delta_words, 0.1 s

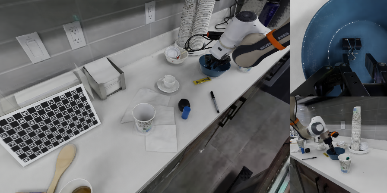R 394 535 732, 3 93 36, 100 1 -9, 31. Camera 581, 0 74 67, 100 -1 0

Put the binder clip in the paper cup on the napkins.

R left 2 down 7 away 13 tipaway 1 tipright 1 close 1
